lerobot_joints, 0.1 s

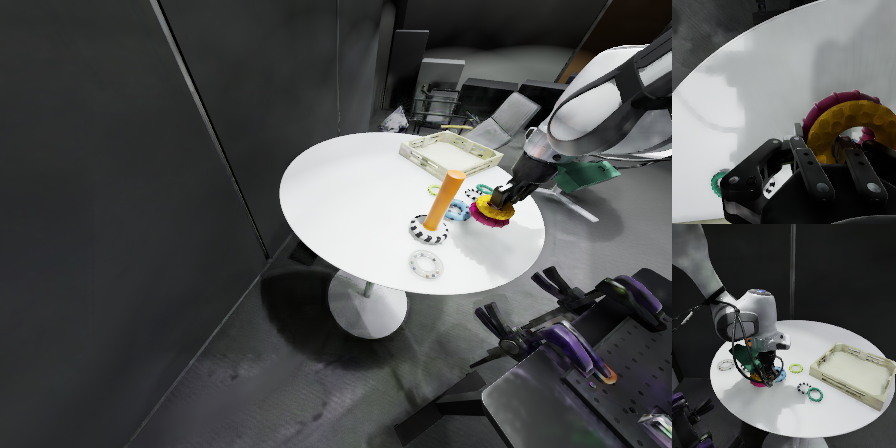R joints 2 17 -10 -143 13 159 -14, 464 -80 61, 1 1 -100, 9 100 1, 31. Camera 278 509 437, 63 -29 -72, -42 -91 1
{"j1.pos": 2.2, "j2.pos": 16.6, "j3.pos": -10.2, "j4.pos": -143.0, "j5.pos": 12.6, "j6.pos": 159.3, "j7.pos": -13.6, "grip.pos": 35}

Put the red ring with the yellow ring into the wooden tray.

{"j1.pos": 3.0, "j2.pos": 14.7, "j3.pos": -14.2, "j4.pos": -134.2, "j5.pos": 7.7, "j6.pos": 148.1, "j7.pos": -9.1, "grip.pos": 0}
